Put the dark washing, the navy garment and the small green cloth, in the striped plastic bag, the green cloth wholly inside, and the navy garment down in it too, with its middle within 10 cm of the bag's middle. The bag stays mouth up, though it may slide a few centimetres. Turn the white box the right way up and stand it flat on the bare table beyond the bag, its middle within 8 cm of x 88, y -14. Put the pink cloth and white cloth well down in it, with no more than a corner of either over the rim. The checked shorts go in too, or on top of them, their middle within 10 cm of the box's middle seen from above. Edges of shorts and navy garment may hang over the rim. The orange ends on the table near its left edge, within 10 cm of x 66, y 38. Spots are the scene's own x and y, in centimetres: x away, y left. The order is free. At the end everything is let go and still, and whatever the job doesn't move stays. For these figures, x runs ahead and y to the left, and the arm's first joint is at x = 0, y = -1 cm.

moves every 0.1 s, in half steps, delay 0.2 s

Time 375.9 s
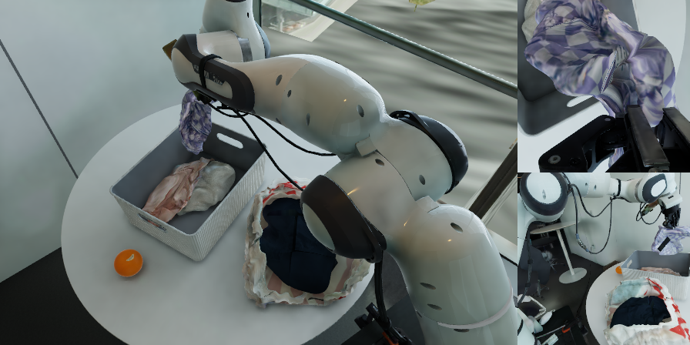C549 R461656451474591531442459571016e538595325

R432488457502494498490
R449488470
R448502468502494498490
R450516467502494498490
R450526465502494498490
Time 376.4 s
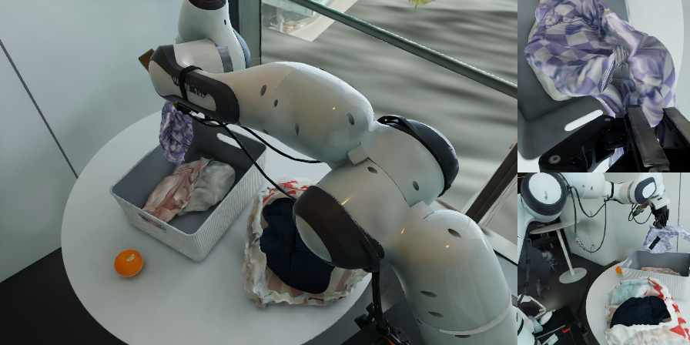C549 R449656441472592529438460568016e535595322

R457546472502494498490
R467562480
R478566492
R493576504506498499490
R502582510506498501490
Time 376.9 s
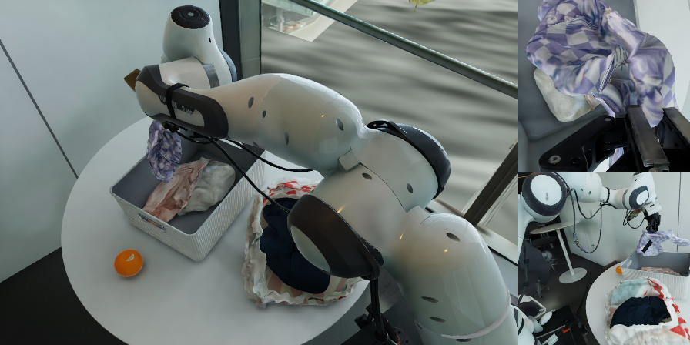C549 R443666433472593525435463566016e533595321

R505572515506498501490
R508574517506498501490
R508576519507498503490
R504568520505498503490
R506574519505498505490
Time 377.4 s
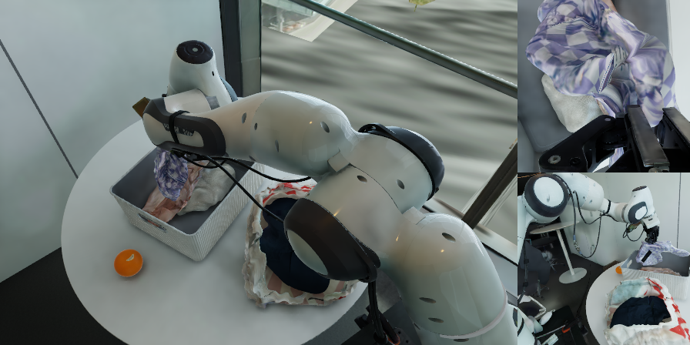C549 R445681431474593525434463566016e532596321

R506576521505498505490
R504570522505498505490
R504574522505498505490
R504578522505498505490
R503570524503498505490
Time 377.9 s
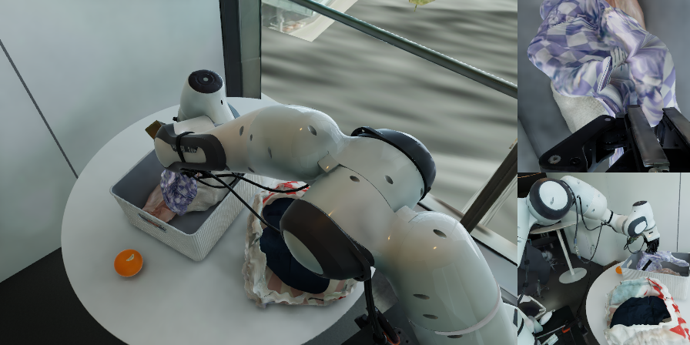C549 R449696430474593526434463565016e531598322

R503572524
R501568524503498504490
R499564525505498503490
R497556523505498503490
R494548522505498505490
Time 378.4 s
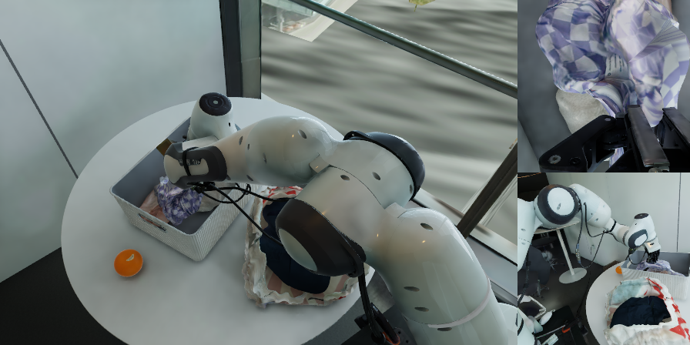C549 R452711430474593525433464565016e529602325

R492544520503498505490
R491540518
R491540516
R489540515
R489544515
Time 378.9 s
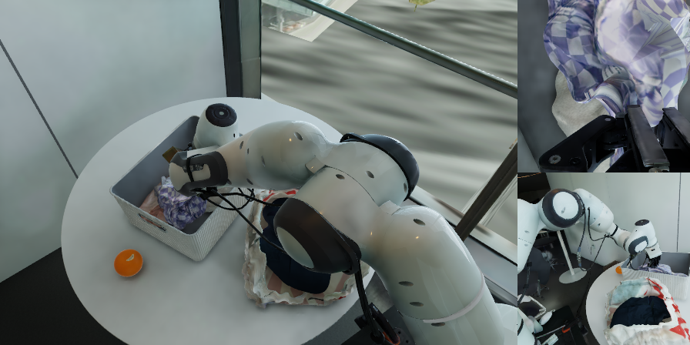C549 R454716431473593526434462565016e529604327

R489548515
R488550513
R488548513500496500531
R486546511500496500531
R486542509500498500531
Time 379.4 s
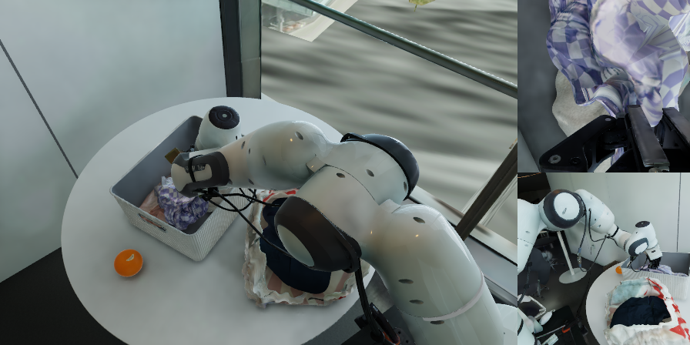C549 R455717431472592527434461564016e529605328

R482538510500498502521
R482526514502498502513
R481520516
R483516516
R482514514
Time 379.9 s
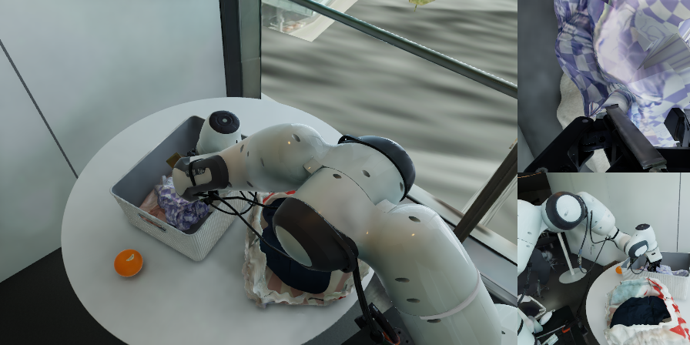C549 R455721430473593526433462564047e529606328

R482514514
R482514514
R482514514
R482514514
R482514514
R482514514
R482514514
R482514514
R482514514
R482514514
R482514514
R482514514
R482514514
R484488513
R484462511
R488434509
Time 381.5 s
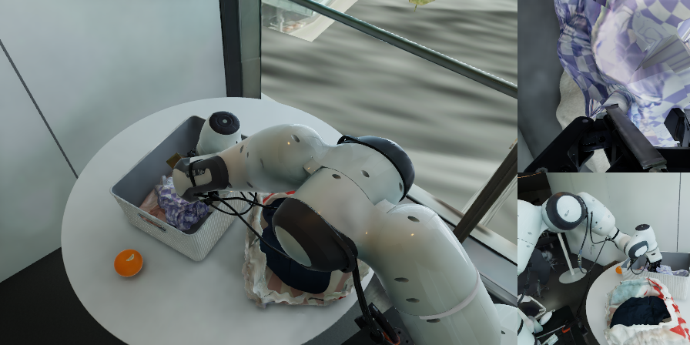C549 R455721431473592527433462564047e529606328

R491408506
R497388505
R505378503
R513380503
R516388501
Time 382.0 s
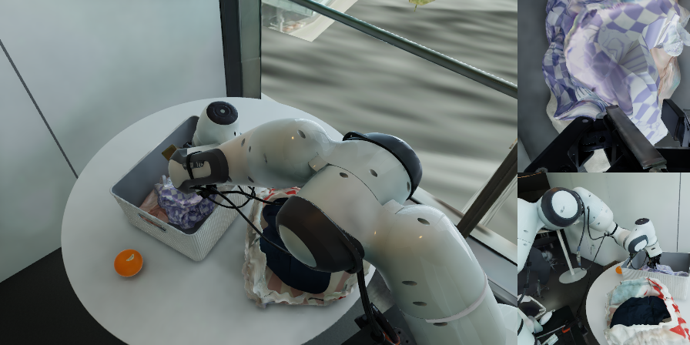C549 R452712431471592527433460563047e530603326

R518422500
R516452501
R517476503
R513488505
R512490508
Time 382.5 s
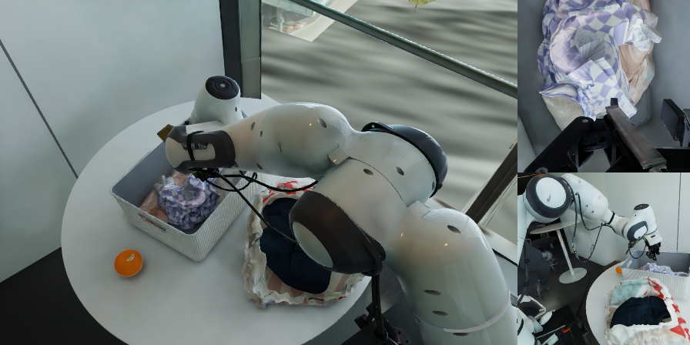C549 R453697430470592526433460562047e534596322

R510486510
R508486509
R503486505
R501490504
R498494502
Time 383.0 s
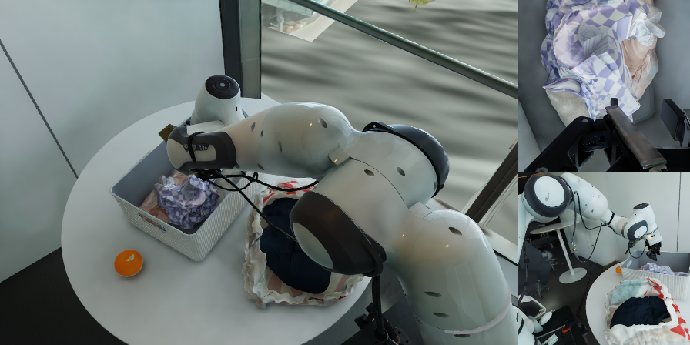C549 R454696431472592527433461563047e534595322

R496498503
R496502503
R496502503
R496502503
R496502503
R498502502
R498504502
R498504502
R498504502
R498504502
R498504502
R498502502
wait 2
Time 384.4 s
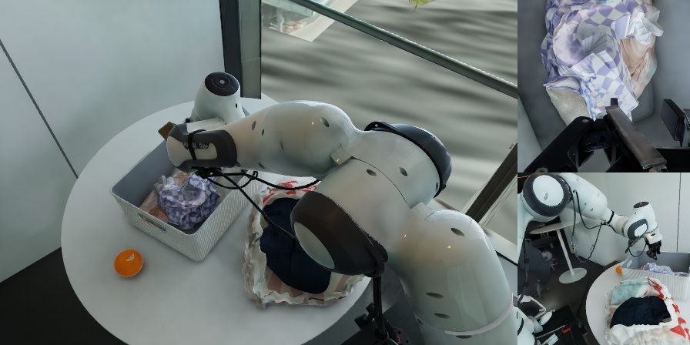C549 R455695431472592527433461563047e534595321

hold
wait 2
R500472500
R500444500
R485434477504500491507
R473432450507500482507
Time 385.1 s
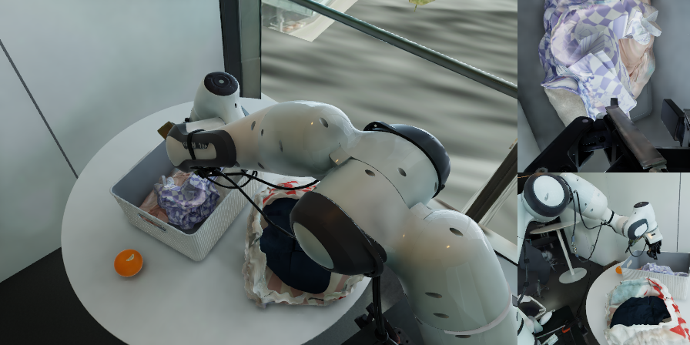C549 R454694431472592527433461563047e534595321

R463442432509500476505
R454462416511500473507
R454478414512500469507
R459490423512500469505
R460496427514500469507
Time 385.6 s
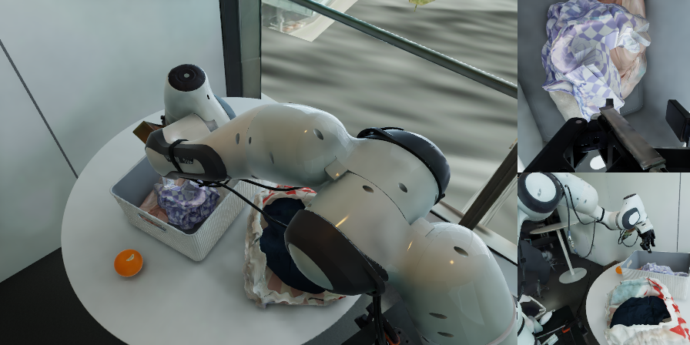C549 R447685423483593532428466560058e531593314

R457500431516500468507
R457504439516500468507
R453506438516500468507
R448506437516500468507
R449504443516498468505
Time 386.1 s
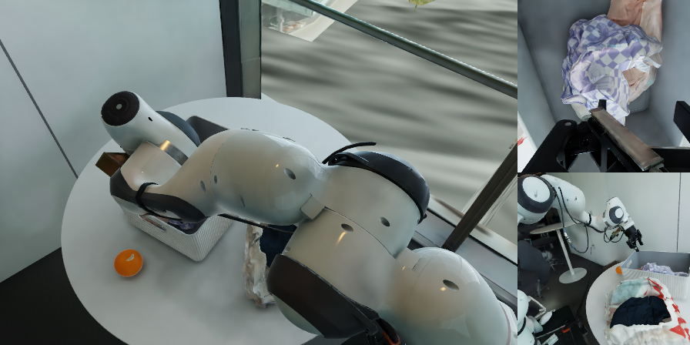C549 R437685407503591541421478557069e523595304

R447510442518498468507
R445516442517498466507
R446520444518498468505
R447538450516498470505
R450554457515498472505
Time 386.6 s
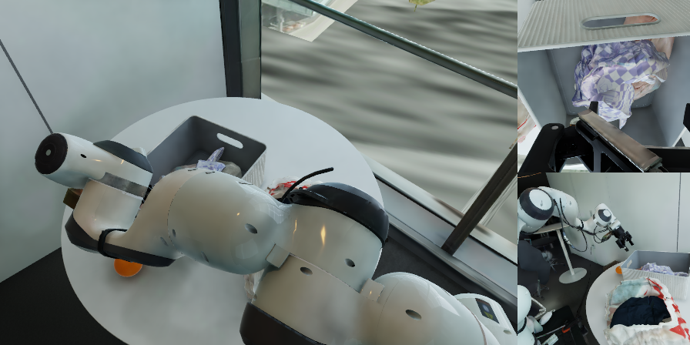C549 R429686394519586548417488554083e514602297

R453568463515498474505
R465552479512498481500
R473562489510498488500
R481568498506498491500
R487580499505500493500
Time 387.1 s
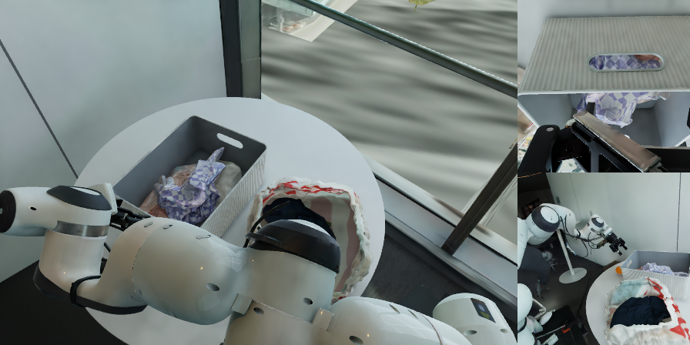C549 R421698384532577555415498553088e505617294

R490562500503500493500
R492568502
R493568504
R495570505
R493568504
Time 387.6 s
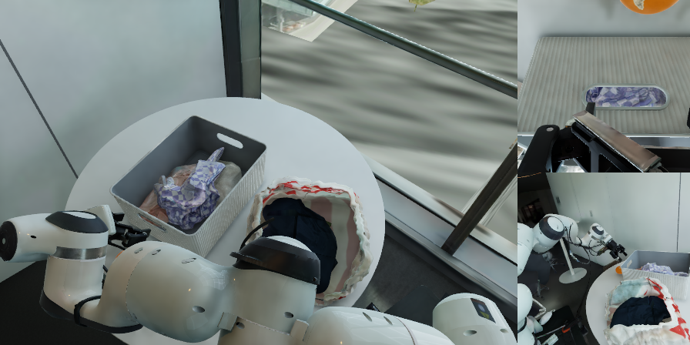C549 R421709384535574557415499553088e501627294

R490552502
R488546500496498503500
R485540499495498505500
R485536499495498505500
R487536499493498506500
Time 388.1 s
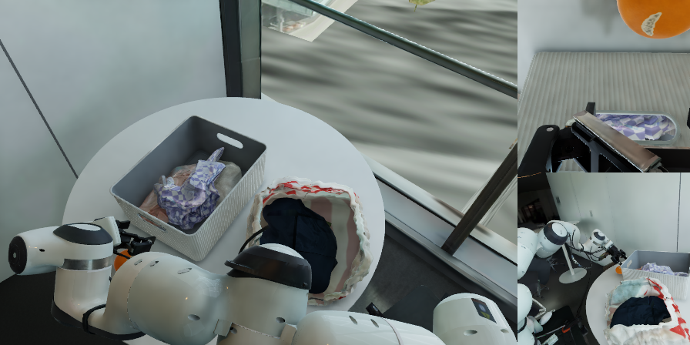C549 R422718385537572558416501554088e500633295

R487534497493498506500
R487534497493498506500
R487534497493498506500
R487534495493498506500
R487528495493498506500
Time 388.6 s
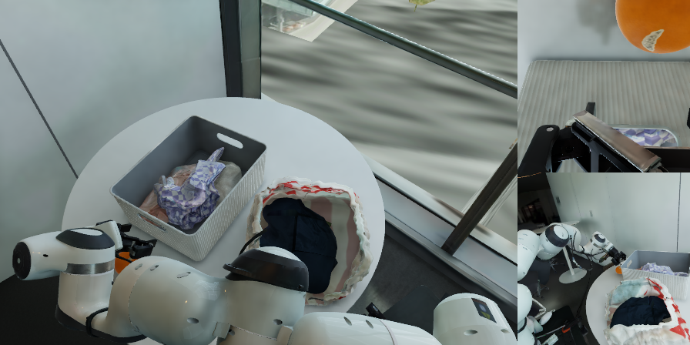C549 R421722385537572559415500553088e500636295

R487522497493498506500
R489516496491500506500
R489514496491500506500
R489514496491500506500
R491514494491500506500
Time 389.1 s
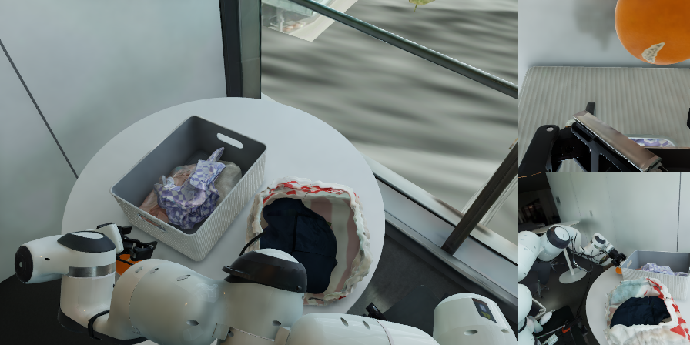C549 R421725385537571559415500553088e499638296

R491512496493498504500
R493508497
R496504499
hold
hold
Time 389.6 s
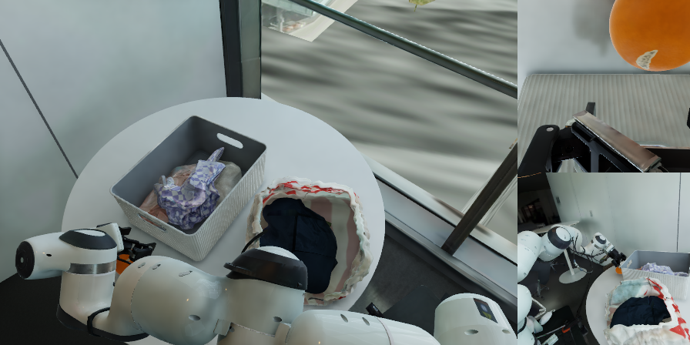C549 R420726384536574557416500554088e500638297

hold
hold
hold
R514502509
R527504521
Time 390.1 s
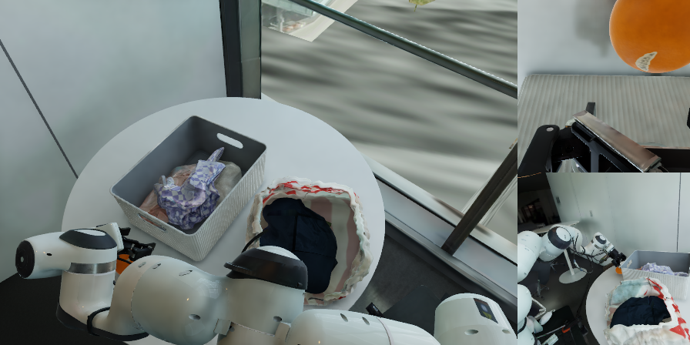C549 R420726384535575556415501553088e500638297

R539506533
R553504540
R564496552502500500500
R569490557
R573482565
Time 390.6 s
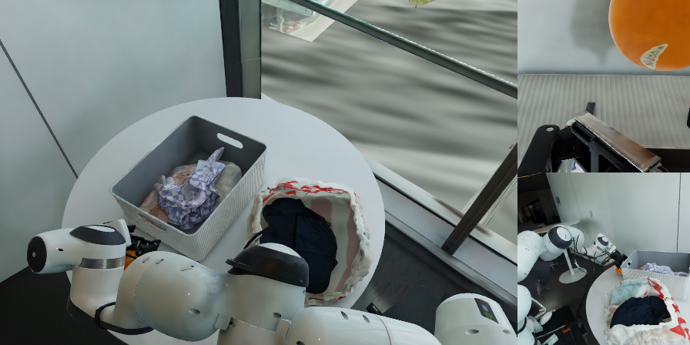C549 R423729389534575557415500552088e500638298

R578480572
R567478556
R568480562
R569480565
R558480551
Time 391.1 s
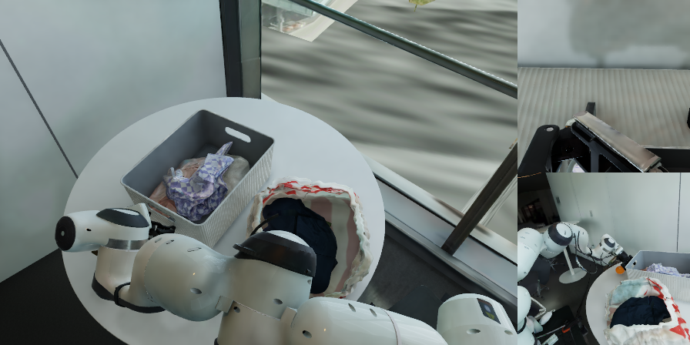C549 R431730401533576556415499552088e501634302

R564480560
R567480568
R558480553
R562480563
R565480568
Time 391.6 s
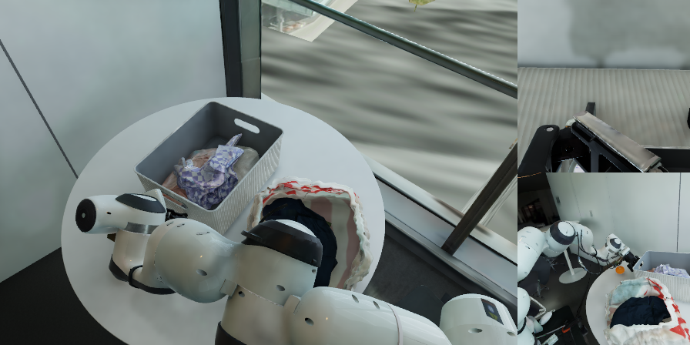C549 R438730412533576556415499552088e503633306

R556480554
R562480561
R565482566
R554482554
R560482561
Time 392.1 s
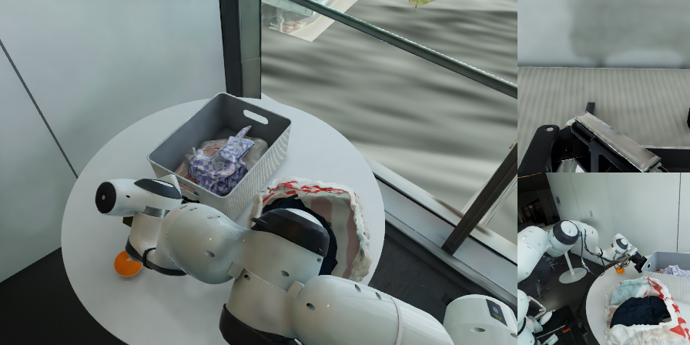C549 R445730423533576556415499552088e505633311

R561484569
R552484555
R556486564503500495500
R558486572503500495500
R545488560503498495500
